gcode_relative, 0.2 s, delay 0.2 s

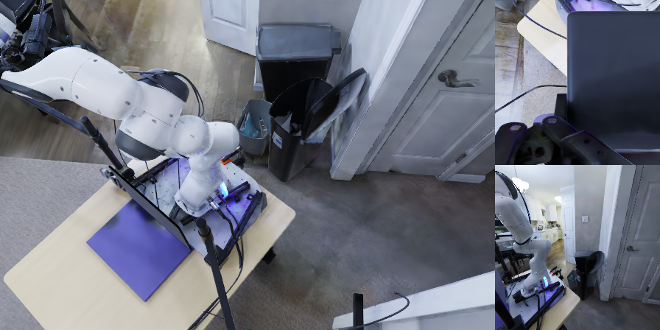R -173 340 539, 26 -27 -93, -74 -68 -1, 76. Camera -347 -490 1360, 34 28 -90, 64 -77 0

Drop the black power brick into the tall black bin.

G91 G1 X30.2 Y1.8 Z-1.9 A0.3 B0.2 C-5.2 S36.0
